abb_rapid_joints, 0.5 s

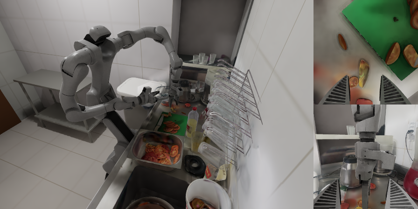R joints -93 -18 -41 -124 -6 -14 17, 326 244 227, 49 85 -17, 87 -50 1, 102. L joints -41 57 150 -103 -92 47 -1, 399 351 71, -1 0 -100, -63 -78 1, 68. Camera 656 -802 878, -28 77 -56, 94 34 0
T_ROB_R: MoveAbsJ [-93.1,-17.6,-41.0,-123.6,-5.9,-14.4,16.9], vmax, fine, tool0;
T_ROB_R: g_MoveTo 101.6;
T_ROB_L: MoveAbsJ [-40.9,56.9,149.5,-103.0,-92.5,47.1,-1.0], vmax, fine, tool0;
T_ROB_L: g_MoveTo 68.1;

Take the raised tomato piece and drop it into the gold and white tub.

T_ROB_R: g_MoveTo 102.0;
T_ROB_L: MoveAbsJ [-35.5,54.1,148.9,-100.9,-90.3,43.3,0.4], vmax, fine, tool0;
T_ROB_L: g_MoveTo 35.0;
